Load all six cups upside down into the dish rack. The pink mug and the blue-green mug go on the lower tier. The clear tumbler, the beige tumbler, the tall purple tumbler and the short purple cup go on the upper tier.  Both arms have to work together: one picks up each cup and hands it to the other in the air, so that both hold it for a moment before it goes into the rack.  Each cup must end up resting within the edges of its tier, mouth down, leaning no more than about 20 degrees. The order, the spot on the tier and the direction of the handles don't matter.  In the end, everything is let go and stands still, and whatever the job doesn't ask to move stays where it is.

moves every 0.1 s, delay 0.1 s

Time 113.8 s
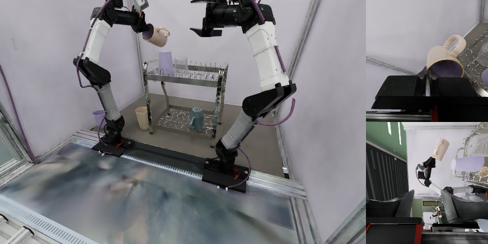C531 R508496439445498584499600501080 L455505508574509567549561438004

L524437459530518493496
L520441463527515492496
L521441460528516492496
L520440458529517491496
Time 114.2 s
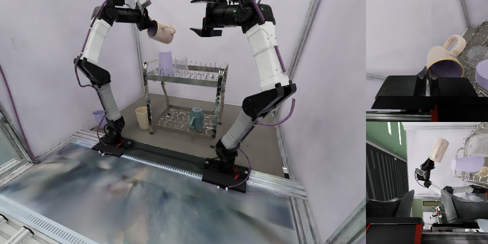C531 R508496439445498584499600501080 L464501500584503555538569438004

L517443462527515491496
L517445459527516491496
L518446457527516490496
L514448460525515490496
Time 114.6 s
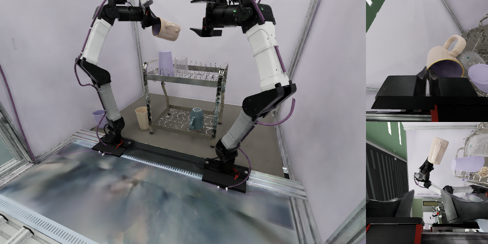C531 R508496439445498584499600501080 L472497492591500542526577442004

L515450457526516490496
L514452458526515490496
L512454460524514489496
L510456461522513489496
